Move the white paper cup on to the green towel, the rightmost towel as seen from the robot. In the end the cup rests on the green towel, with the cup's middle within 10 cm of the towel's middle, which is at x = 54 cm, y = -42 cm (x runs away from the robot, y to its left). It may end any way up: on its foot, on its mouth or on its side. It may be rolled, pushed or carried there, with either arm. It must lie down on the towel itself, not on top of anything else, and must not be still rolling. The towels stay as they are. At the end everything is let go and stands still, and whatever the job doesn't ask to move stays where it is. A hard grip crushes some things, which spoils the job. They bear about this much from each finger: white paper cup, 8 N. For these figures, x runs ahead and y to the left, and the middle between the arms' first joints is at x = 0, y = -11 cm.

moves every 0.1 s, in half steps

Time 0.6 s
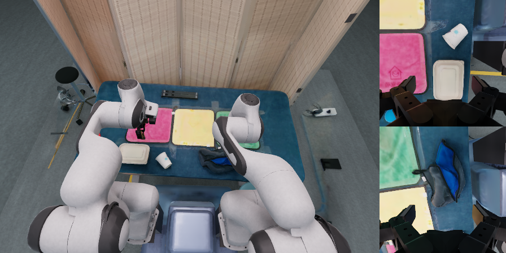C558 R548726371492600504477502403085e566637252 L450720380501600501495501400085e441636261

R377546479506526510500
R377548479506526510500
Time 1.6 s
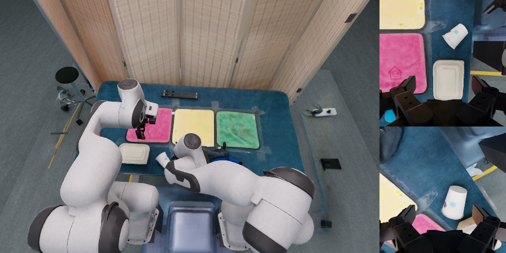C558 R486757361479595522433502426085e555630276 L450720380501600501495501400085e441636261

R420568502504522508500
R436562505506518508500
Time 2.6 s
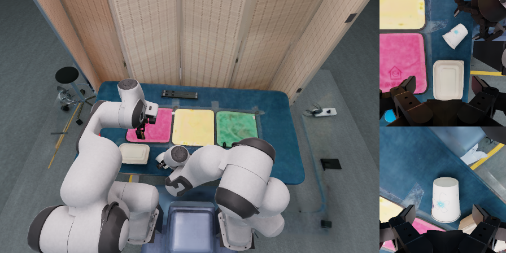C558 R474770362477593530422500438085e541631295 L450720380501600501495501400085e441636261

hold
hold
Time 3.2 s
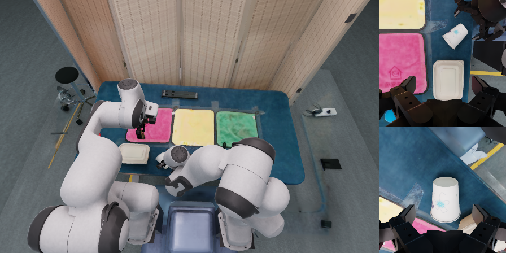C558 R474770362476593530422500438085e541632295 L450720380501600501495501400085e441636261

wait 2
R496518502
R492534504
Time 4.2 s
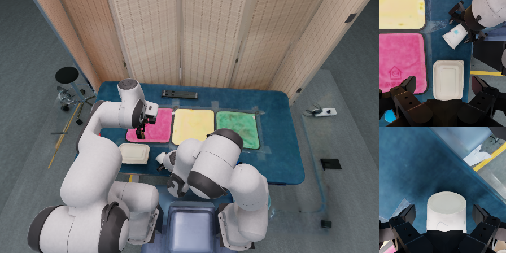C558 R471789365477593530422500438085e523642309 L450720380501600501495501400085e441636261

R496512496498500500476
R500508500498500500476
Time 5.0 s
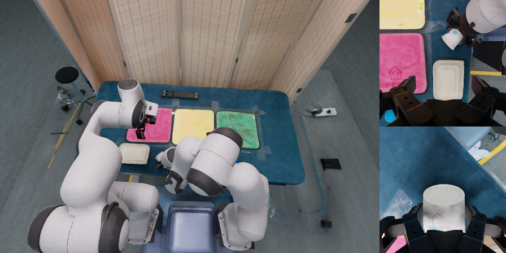C558 R468788369476593529422500438061e523643311 L450720380501600501495501400085e441636261

R487476515
R490464510
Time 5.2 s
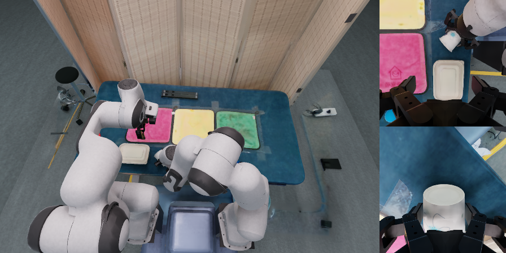C558 R466785371476593529422500438061e525641310 L450720380501600501495501400085e441636261

R500448506
R508442506
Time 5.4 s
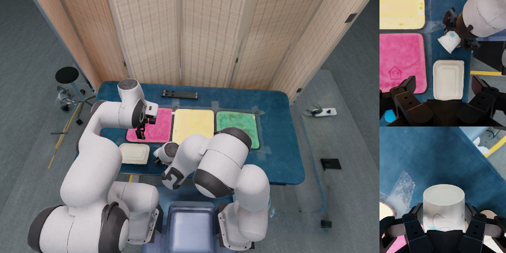C558 R466779372476593529422500437061e530638308 L450720380501600501495501400085e441636261

R520448507
R524456507
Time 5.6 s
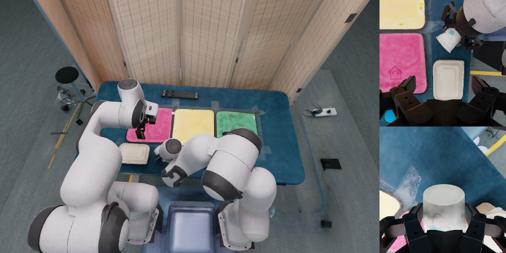C558 R468773373476593529422500438061e535635306 L450720380501600501495501400085e441636261

R518480505
R504496498
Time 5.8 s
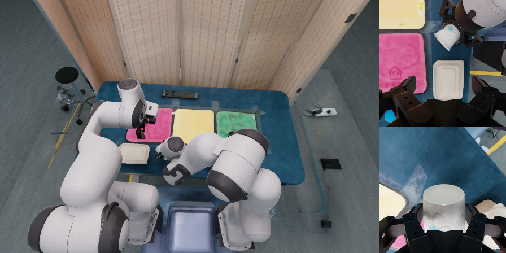C558 R470771373476593529422500438061e538634305 L450720380501600501495501400085e441636261

R498506496
R498506498
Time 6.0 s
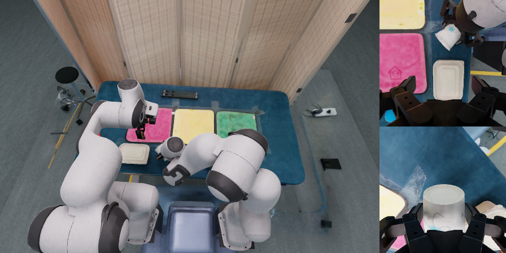C558 R469771373477593529422500437061e537634305 L450720380501600501495501400085e441636261

hold
hold
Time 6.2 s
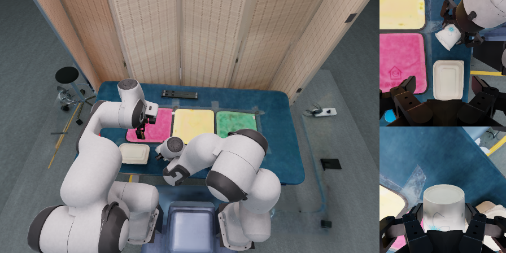C558 R469771373477593529422500437061e537634305 L450720380501600501495501400085e441636261

hold
hold
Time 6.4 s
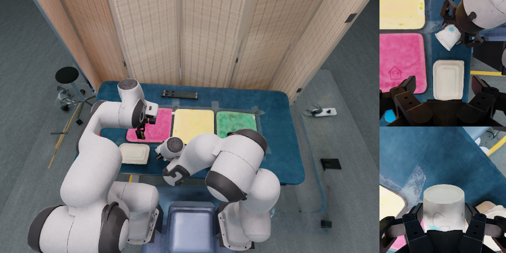C558 R469772373477593529422500438061e537634305 L450720380501600501495501400085e441636261

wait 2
R521496511
R543492522
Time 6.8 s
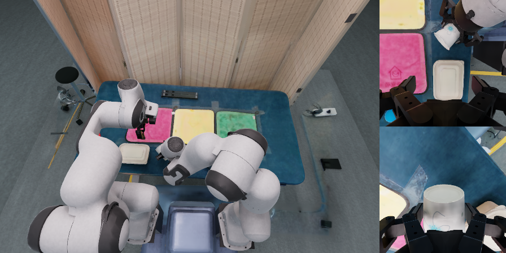C558 R472771375477593529422500438061e538634305 L450720380501600501495501400085e441636261

R580486537
R598482542
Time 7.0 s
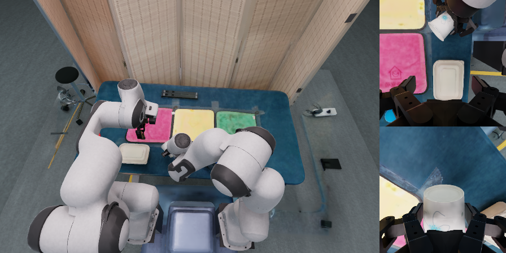C558 R481770379477593529421500438061e543632307 L450720380501600501495501400085e441636261

R612484549
R614486553
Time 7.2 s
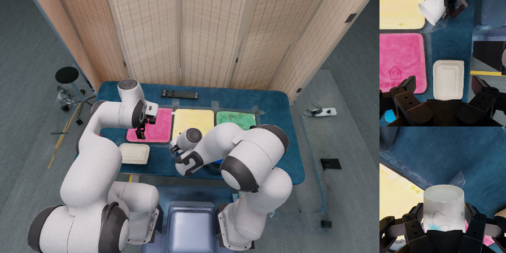C558 R493768385478593530421501438061e550631309 L450720380501600501495501400085e441636261

R612488551
R610490549
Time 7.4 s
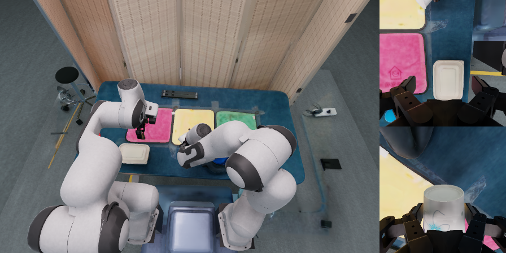C558 R503768390479593530421502439061e554630309 L450720380501600501495501400085e441636261

R616490553
R643492566
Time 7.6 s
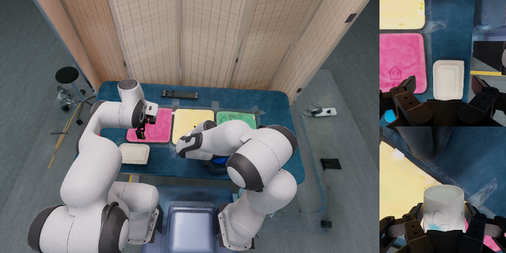C558 R513767395479593530421502438061e555630309 L450720380501600501495501400085e441636261

R659492573
R645490570
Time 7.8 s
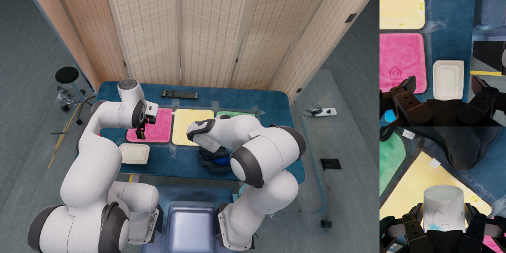C558 R531766403478593530421501438061e559630311 L450720380501600501495501400085e441636261

R617494559
R598502552
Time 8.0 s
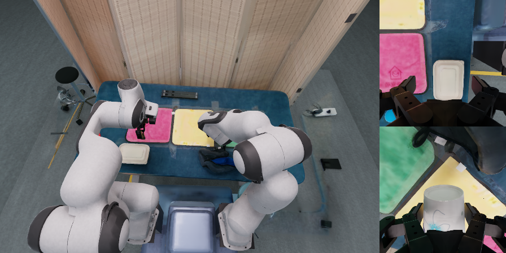C558 R543766409477593530422500438061e561630313 L450720380501600501495501400085e441636261

R609508555
R615508559
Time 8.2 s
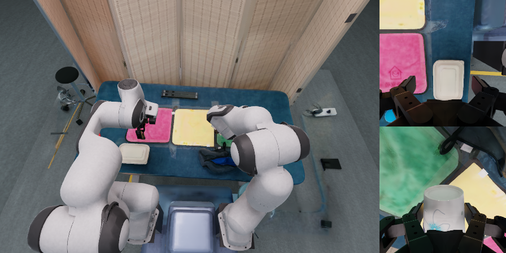C558 R556767415478593529421501438061e560631317 L450720380501600501495501400085e441636261

R611512557e444526552
R607518555e429538565
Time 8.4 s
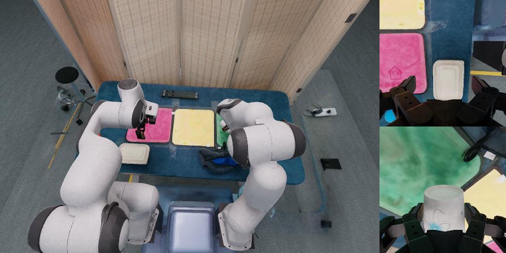C558 R566768419477593529421499438061e557634322 L450720380501600501495501400085e441636261

R611528565e422554586
R621536569
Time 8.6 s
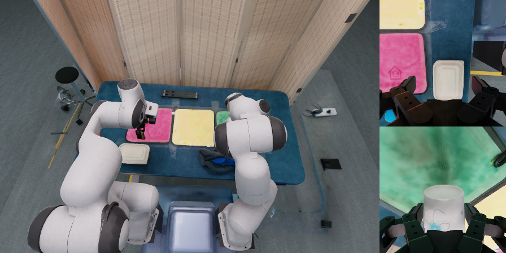C558 R579772427478593529422501438061e550640331 L450720380501600501495501400085e441636261

R588554542
R560556535
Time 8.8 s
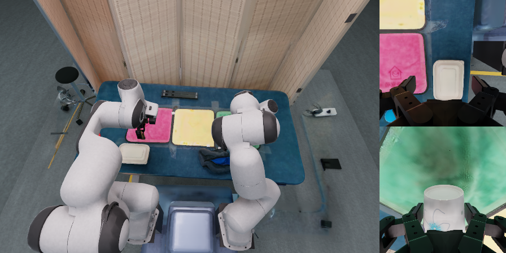C558 R589777430477593529422500438061e549646341 L450720380501600501495501400085e441636261

R525554525
R513550513
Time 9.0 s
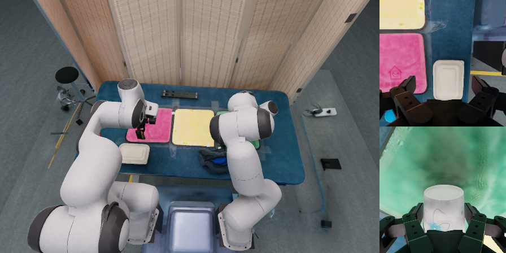C558 R591784432477593528422500438061e548651346 L450720380501600501495501400085e441636261

R504532506
R502522504e489522517
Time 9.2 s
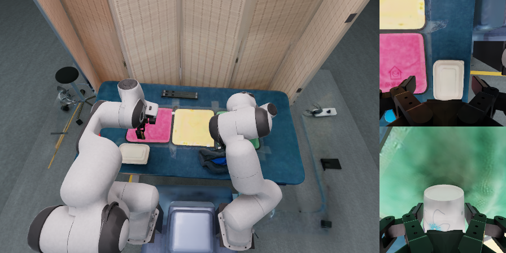C558 R592787433477593529422500438061e548653349 L450720380501600501495501400085e441636261

R500510504e488514509
hold
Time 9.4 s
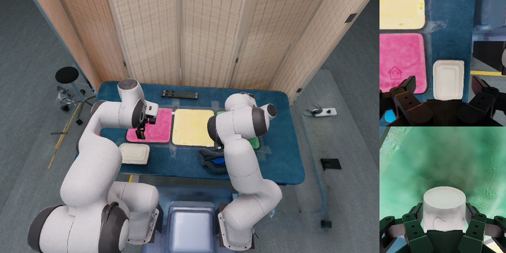C558 R592789433477593529422500438061e547655350 L450720380501600501495501400085e441636261

R498494502
R500494500
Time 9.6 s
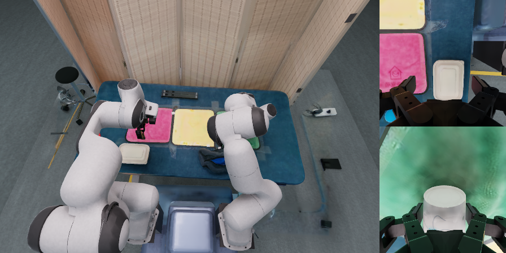C558 R592788433477593529422500438061e547655350 L450720380501600501495501400085e441636261

R500494500
R498496500
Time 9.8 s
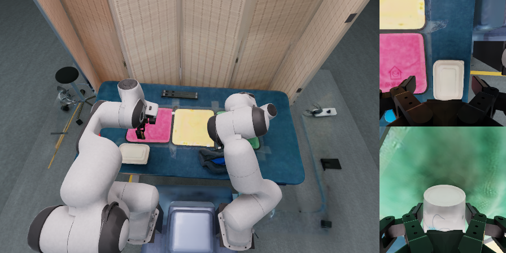C558 R592788433477593529422500438061e547655350 L450720380501600501495501400085e441636261

hold
hold
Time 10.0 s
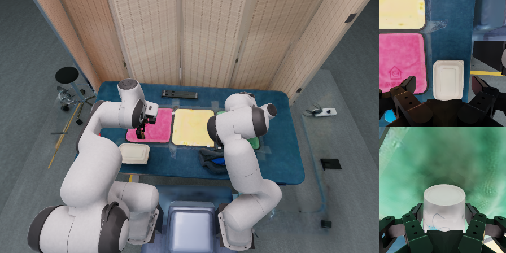C558 R592788433477593529422500438061e547655349 L450720380501600501495501400085e441636261

hold
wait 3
R500500500500500500524
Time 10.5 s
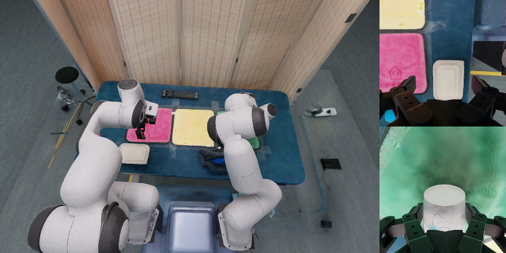C558 R592788433477593529422500437063e547655349 L450720380501600501495501400085e441636261

R500500500500500500524
R500496500500500500521
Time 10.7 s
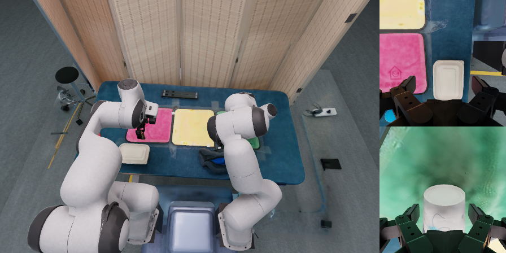C558 R592788433477593529422500437078e547655349 L450720380501600501495501400085e441636261

R500494498500500500512
R502478496
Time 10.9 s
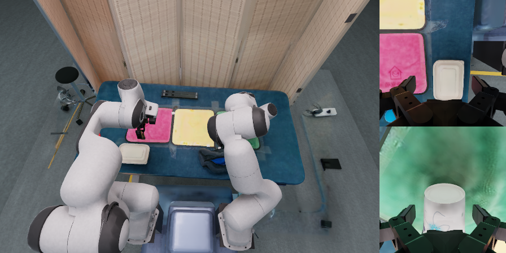C558 R592787433477593529422500437085e547654349 L450720380501600501495501400085e441636261

R506464492
R508434490
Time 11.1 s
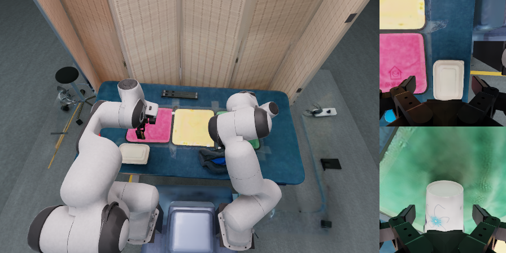C558 R593782433477593529422500438085e548651346 L450720380501600501495501400085e441636261

R509418486
R507414484
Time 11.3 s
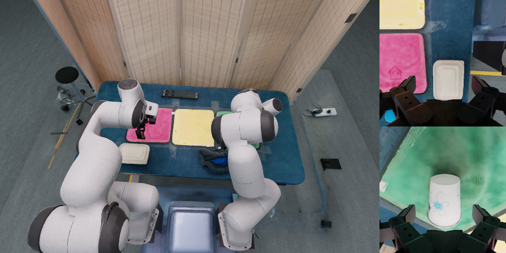C558 R594773431477593529422500438085e549645340 L450720380501600501495501400085e441636261

R507420484e508458444
R505444488e500474460
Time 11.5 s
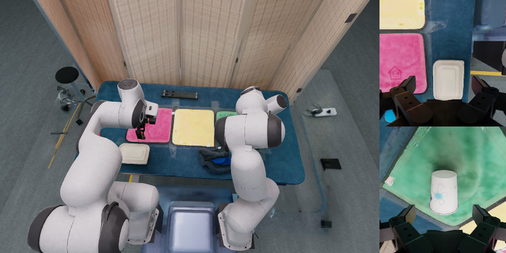C558 R595765430476593529422500438085e551641335 L450720380501600501495501400085e441636261

R504460492
R502486494
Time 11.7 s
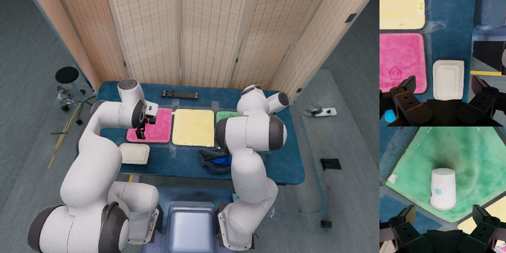C558 R595762429476593529422500437085e551640332 L450720380501600501495501400085e441636261

R502496498
hold
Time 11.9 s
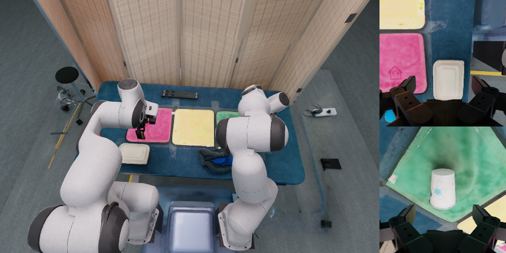C558 R595761429476593529422499438085e551639332 L450720380501600501495501400085e441636261

hold
hold
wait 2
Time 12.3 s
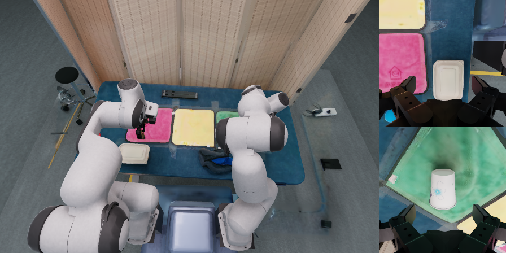C558 R595761429477593529422500437085e551639332 L450720380501600501495501400085e441636261

hold
hold
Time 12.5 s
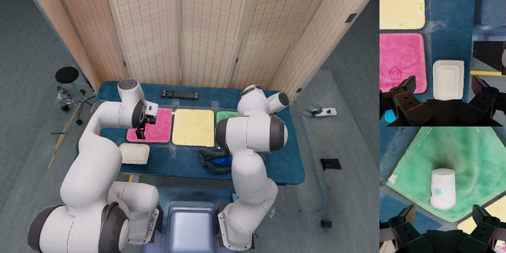C558 R595761429477593529422500438085e551639332 L450720380501600501495501400085e441636261

hold
hold
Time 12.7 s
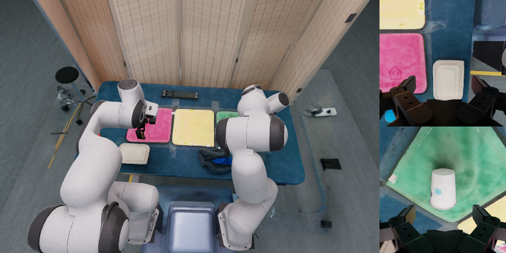C558 R595761429477593529422500438085e551639332 L450720380501600501495501400085e441636261

hold
hold
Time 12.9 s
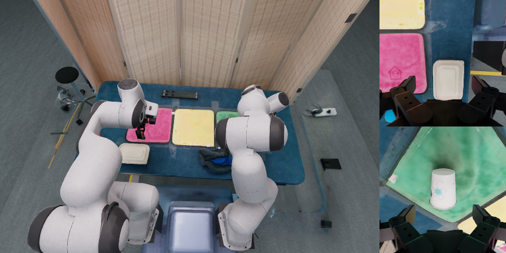C558 R595761429477593529422500438085e551639332 L450720380501600501495501400085e441636261

hold
hold
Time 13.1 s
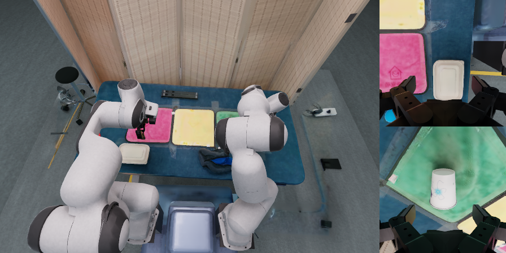C558 R595761429477593529422500438085e551639332 L450720380501600501495501400085e441636261

hold
hold
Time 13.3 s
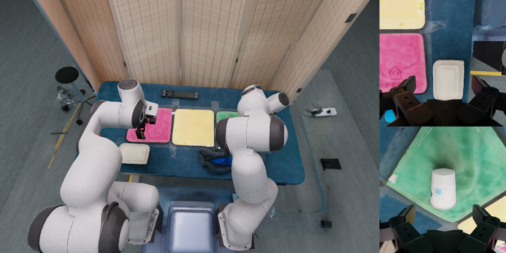C558 R595761429477593529422500438085e551639332 L450720380501600501495501400085e441636261

done
